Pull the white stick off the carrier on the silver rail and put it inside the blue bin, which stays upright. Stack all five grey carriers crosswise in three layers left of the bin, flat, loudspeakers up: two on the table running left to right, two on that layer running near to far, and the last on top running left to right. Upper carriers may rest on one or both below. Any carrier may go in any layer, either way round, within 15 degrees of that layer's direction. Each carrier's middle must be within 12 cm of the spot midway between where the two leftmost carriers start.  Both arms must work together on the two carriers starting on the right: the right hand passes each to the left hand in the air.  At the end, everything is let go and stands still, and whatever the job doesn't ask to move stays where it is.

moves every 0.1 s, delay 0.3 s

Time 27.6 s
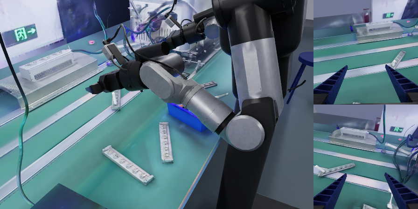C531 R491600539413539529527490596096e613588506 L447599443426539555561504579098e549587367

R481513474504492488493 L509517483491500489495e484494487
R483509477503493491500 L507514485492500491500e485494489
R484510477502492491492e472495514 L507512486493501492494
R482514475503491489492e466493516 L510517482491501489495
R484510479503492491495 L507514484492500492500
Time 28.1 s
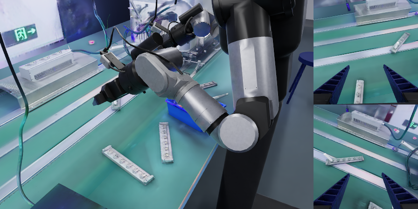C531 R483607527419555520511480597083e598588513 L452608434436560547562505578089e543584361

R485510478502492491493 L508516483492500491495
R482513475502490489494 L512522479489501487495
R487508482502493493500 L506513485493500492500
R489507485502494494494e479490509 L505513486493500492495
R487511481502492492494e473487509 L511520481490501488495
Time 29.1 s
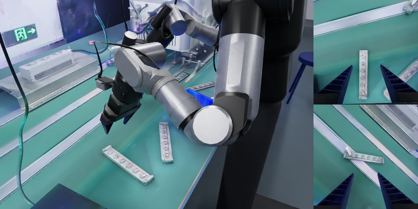C531 R468618506436577504476475594061e569580519 L463626417467591525566504575073e528580357

R490506489502495495500 L508514486493500492500
R491506489501495496500 L507513489494501493495
R492506489500495496500 L507512489494501493495e485489495
R493506490500496496500e486487502 L506510490495501493500e483486493
R494505491500496497500e486486504 L504509490495501494500
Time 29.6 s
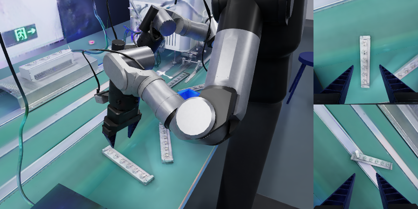C531 R463622498445583499463477590054e558574519 L468634409483598512567502574067e520575355

R496502497501497498500 L502505495497500497500
R497502497501498498494 L503505495498500497500
R497503495500498498494 L504506494498500497500e489487493
R498503495 L503505495498500497500e487484492
R497502496500498499500e493491505 L502504495497501498500
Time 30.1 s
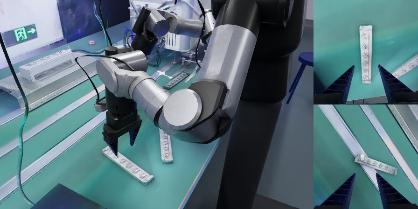C531 R460624494450586495456479587052e552569519 L470638405492600505568501574064e515572354

R497501495e492488506 L503504496497501497500
R497501499501498499500 L502504496498500498500
L502504497499500498495e491490497
L503504496498500497495e489488496
L501502496
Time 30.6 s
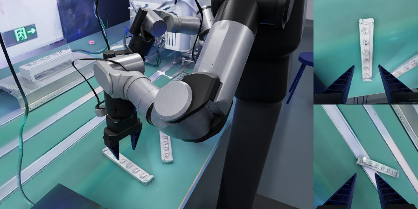C531 R458625492452587494452480586048e549566519 L472641403497600501568501573064e511568353

hold
hold
hold
hold
R495506498499503501500 L499507501
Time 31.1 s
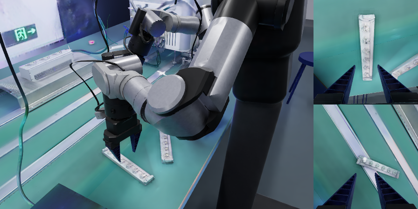C531 R458625492452588493452480585048e549566519 L473642402500600500568500573059e508566353

R491512496497505502500 L498514503
R486521495496506503500 L499518506
R483527496496508503500 L499517506
R487526497497506501492e491496490 L499514504e497501504
R491522500499502499492e490491494 L500511502e498499501
R493513504501500500486 L500508500
R496508502501500500490 L500506500
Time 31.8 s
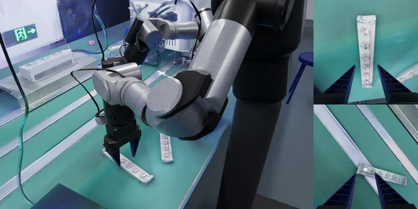C531 R451633488447585492461484590046e547567514 L472649404500600500568500573059e508568355

R498504500500500500464 L500505501
R499501501500500500469 L500505501
R500500501500500500484e496492505 L500504501500500500488
R500500500500501500492e495491506 L500503502500500500488
R500500501501500500492 L500501502501500500460
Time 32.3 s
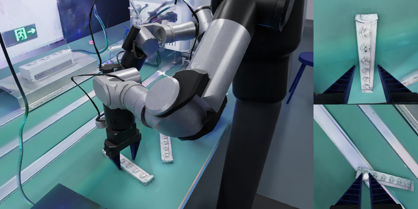C531 R449638489447585493461484591013e545565512 L472652404500600499568500573059e508568356

R500500501500500500492 L500501501501501500460
R500497500 L500501500500500500463
R500494499 L501501500500500500462
R500481499 L501493500500500500462
R499470499e494483514 L500486500
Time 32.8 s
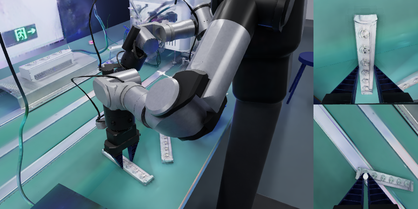C531 R449638489447585493461484591010e544563513 L472653404500600500568500573038e508568356

R497469499e493481514 L498481500
R499475500 L498480501
R501488500 L498487501
R500496500 L498495501
L499498501
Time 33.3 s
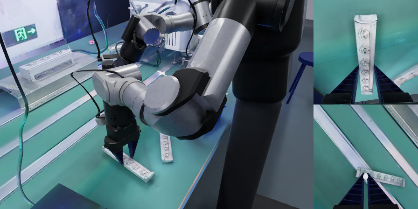C531 R448628488447585493462484591010e542559517 L472648404501600499568500573038e507567355

L499498501
L499499501
hold
hold
hold
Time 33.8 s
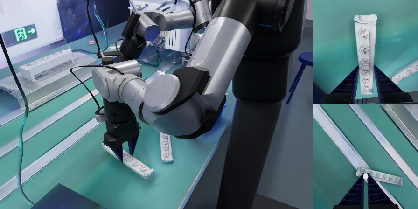C531 R449626488447585493462484591010e542558518 L472646404501600500568500573038e507566354

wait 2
R504499499499501499492 L500500501500497500490
R508499499498503498492 L500500502500494500490
R517498498497507496492 L501500505500489500490
R525498496495511494492 L502500507500485500490
R531496494493513493492 L502501508500483500490
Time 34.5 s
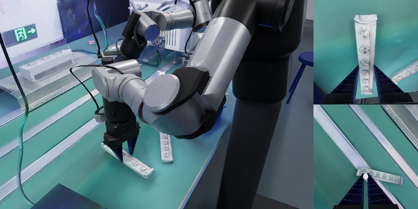C531 R449625488448585493463485592010e542558519 L472646404500600500566500575038e507566354

R534496495493514492492 L502501507500482500490e498500502
R522498496496508495492 L502501505500490500490e495495499
R522497496496509496492 L502501504500490500490
R531497496494514493492e508503508 L503501506500485500490
R521498497496509495492e505501506 L502501505500490500490
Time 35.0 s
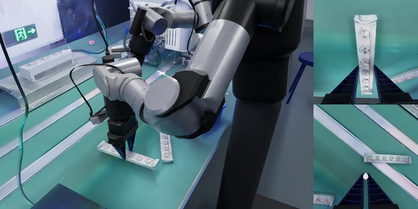C531 R463624486457590495481497598010e546560522 L472645407500600500542500591038e507568357

R522499497497509496492 L503501505500489500490
R532500496496514493492 L503501506500484500490e498499502
R522499496497509495492 L503501505501490499490e495495499
R521499496497509496492 L502501504500490500490
R531501495496514494492 L502501505499484500490
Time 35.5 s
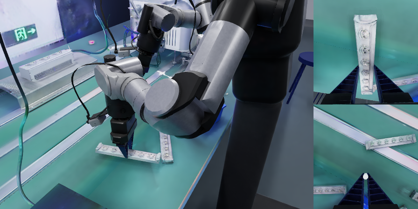C531 R476623484465593496502505600010e548562524 L473646410500600499520501598038e507570358

R523501496497509495492e505499507 L503501506500490499490
R522501497497509495492e503496509 L501500506501490500490
R529501498498514494492 L502500506500484500490e498499501
R523502496498509496492 L503501504500490500490e495495499
R523502495498509496492 L502501505500490500490
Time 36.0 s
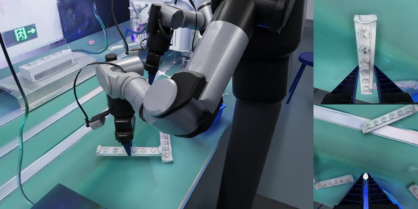C531 R489623482473596496523510597010e552564526 L474646412500600500498500600038e506570359

R530501496498514494492e504496509 L503501506500484499490
R532501495497515493492e503494511 L504501509500482499490
R529501497499513494492 L502501508500482500490
R527501496499512495492 L503501508500482500490e499500502
R526502495499510495492e503497507 L503501507500481500490e497498501
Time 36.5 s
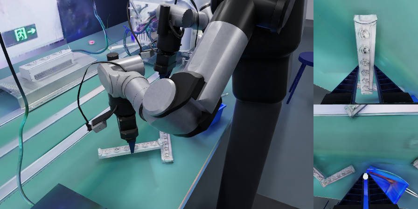C531 R503623480482598497546511588010e554565529 L474646415500600500471500596038e506571360

R523501496499509495492e500492509 L503501508500483500490
R519501499500509496492 L503501508500482500490
R518501498500508497492 L504500509500482500490
R518501497500507496492e500493507 L504501508500482500490
R516501498500507497492e497488509 L504501508501482500490e499500501
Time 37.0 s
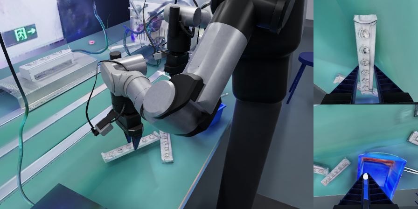C531 R516624478491600499565507576010e556563532 L475646419500600499440501580038e507572362

R512500500501506498492 L503501507501482500490e497498500
R513501498500505497492 L503505506500485500490
R512501498500505498492e497490506 L503509507500488499490
R511501498500504498492e495486508 L504514504500493499490
R508500500501503498492 L502516501e499499500
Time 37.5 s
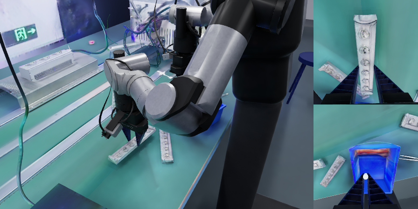C531 R524624477496600500575503566010e556561534 L476646423500600500416500555038e507574364

R507500499500503498492 L503512500e496496498
R507500499500503499492e496488505 L501507498
R505501499e494484506 L501503500500500500521
L502502500500500500521
L502502500500500499518
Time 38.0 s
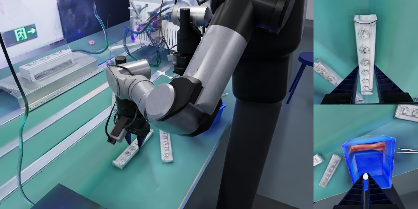C531 R528624476499600499580501560010e555558536 L476652424500600500412500547038e508575366

L502502499
L502498499
L501494500
Re494487503 L504489501500498500500
Re493485504 L508486502500496500500e494493495
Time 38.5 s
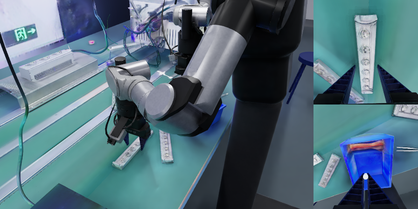C531 R529624476499600500580501560010e554554537 L477652424500600500412500547058e508575365

R499500502 L516488505500492500500e497495495
L523491507499489500500
L527496508500489500500
L527500509500489499500
Re495488502 L525501507500490499500e503502500
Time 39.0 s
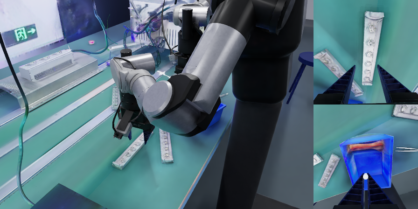C531 R529624477500600500580500560010e552551538 L481646426500600500407500537058e507573364

Re495488502 L523501507500491499500e500499499
L519500505500492500500
L518500506500493500500
L518501504500494499500
L516501504500494499500e497498500
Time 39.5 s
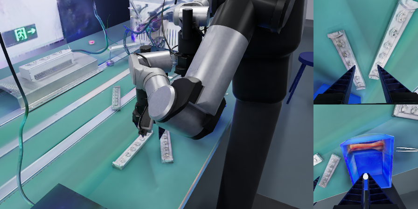C531 R529624476499600500580501560010e551549538 L492645429500600500402500518058e510576364

L510501502500496499500e491493498
L507501502500498500500
L509501502500497500500
L509501502500498499500
L508501501499498499500e492495501
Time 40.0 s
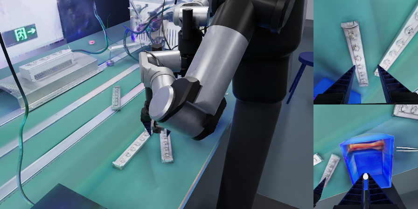C531 R529624476500600500580501560010e551548539 L498645432500600501400500507058e510576365

Re498494501 L509501502499497499500e490494501
Re498494501 L507500502500498500500
L507500501500498500500
L507501501500497499500
L506502501e495496500
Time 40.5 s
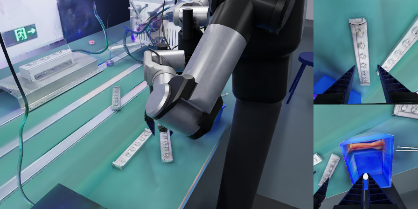C531 R529624476500600500580501560010e551547539 L502645433500600500400500501058e508575365

L503501499e493495500
hold
L502501499
L502501500
L502501500
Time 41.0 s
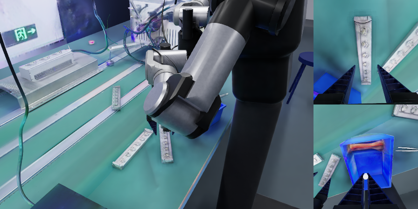C531 R529624476500600500580501560010e551547539 L503645433500600501400500498058e507575365

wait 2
R501506500 L501508499
R502512500 L502514499500498500500
R504524501 L503514498
R505533500 L503511499
R506523500 L501506500e495497501
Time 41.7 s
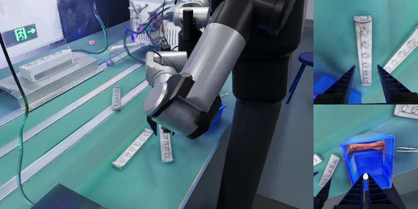C531 R529626476499600500580501560010e551547539 L503647433500600501400500497058e508575365

R505520500 L501505500e494496501
R502524499 L498505499
R504520500 L499505499
R502511500 L499505499
R500505499500500500522 L500504499500500500489
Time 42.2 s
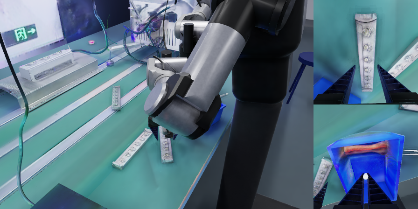C531 R531638477499600500580501560010e553553538 L504651433501600501400501496058e508575365

R500502499500500500522 L501502500500500500489
R500501500500499500516 L501501500500500500460
Re503505499 L501501500500500500460
R500494500e503503500 L500501499499500500462
R499487499 L500501499499500500462e495497501
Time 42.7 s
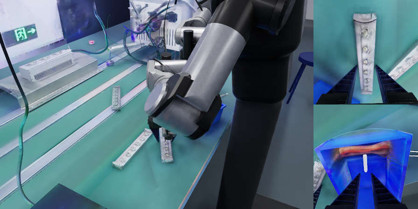C531 R531642477500600500580500560029e554555537 L504653433501600501400501496043e508575365

R499480499 L500496500500500500462e494495500
R498479500 L500493500
R498481500 L499491500
R499485500 L498492500
R499488501 L498493501
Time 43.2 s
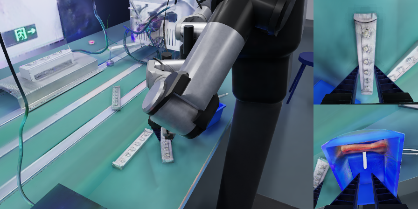C531 R532637476500600500580500560030e554554538 L504652433501600500400501496039e507574365

R499493501 L498496501
R499490501 L498490501
R499485500 L498483500
R498489500 L497487502e490493501
R499496501 L497495502e493495501
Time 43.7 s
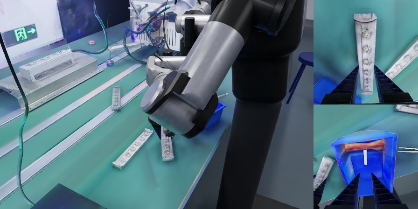C531 R532631476500600500580500560030e553551538 L505649433501600500400501496039e506573365

hold
hold
hold
R501499505500502500500 L499500497500503500490
R502499510500504500500 L498500493500506500490
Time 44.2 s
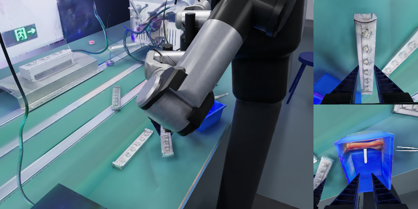C531 R531628476500600500580500560030e553550540 L504645433501600500400501496039e503571365

R505498522500509500505 L495500485500510501490
R507497530499513500505 L495501480500514500490
R505498520499508500500 L497501486499509500490
R506498519500508500505 L497501488500508500490
R508497527500512500505 L496500485500512500490
R508497530500512500500 L494501482499511500490
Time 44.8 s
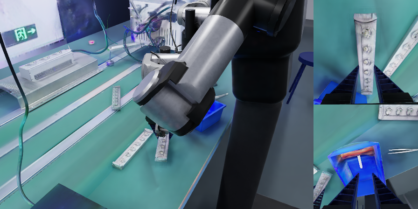C531 R533627486499600500587501549034e561547546 L502646427500600500401500512039e502566359

R507497529499512500505 L495501483500512500490
R508497532499514500505 L495501479500514500490
R506498526500511500500e526495510 L496501483500510500490
R506497524500510500500e524495508 L497505486500508500490
R507497529500512500500 L497510486500510500490
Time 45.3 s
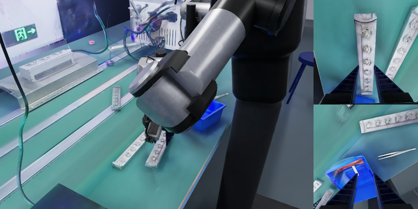C531 R536625500499600500595501530042e573542554 L500646419500600500406500533039e501560354

R507497531500512500506 L498513489499506500490
R507498529500511500506 L499515495
R506498527500510500506 L500510499
R505498525500510500500 L501506498
R504498522500509500500 L500503500500501500521
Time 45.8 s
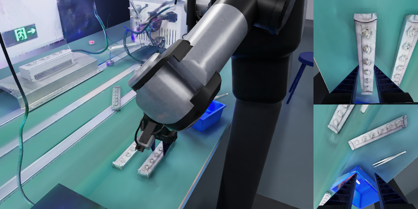C531 R540623515499600500600501509047e587536559 L498650413500600500412500547039e501555350

R505499520500508500500 L501502500500501499521
R504499518500507500500 L500500501500500500517
R504499517500507499500
R503499515500506500505 L500497500
R503499514500505500505 L500494500
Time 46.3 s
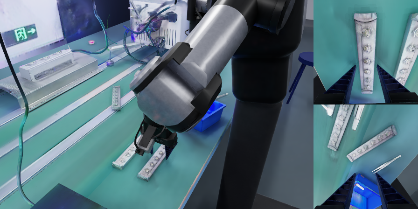C531 R542622526499600500600501493052e596529561 L498652413500600500412500547057e502556350

R503499513500505500500 L498488503501502500500
R502499512501505500500 L495484507501504501500
R502500510501504500500 L489486515502508503500
R502500509500503500500 L487490522504512503500
R502500509500503500500 L485494528504515504500e495509512
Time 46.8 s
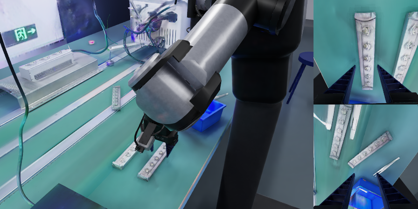C531 R544622533499600500599501483056e600526561 L498649414501600500413500549058e501555350

R502500508500503500500 L484498530504517505500e495512515
R501500504 L482499532505517505495
R500500502 L482499531504517505495
L483499530503517506495
L483499531504518506500
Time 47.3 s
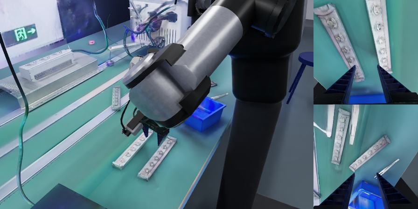C531 R545621537499600500597501477056e602524561 L491645426495600508429491570057e497558356

L483500531504518506500
L483500531503517507500
L483499531502517507495
L483499530502517507495
L483499530502517508495e496507519
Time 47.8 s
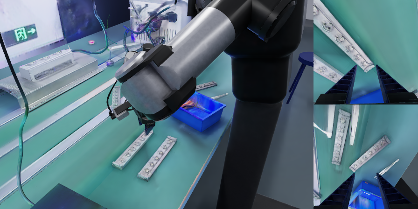C531 R545621538499600500597501477056e602524561 L483645442488598517458479588052e492560365

L483500531502517508500e497507519
L483499532502516508500
L481498531502516509500
L483499530502516509500
L483499530501516509500
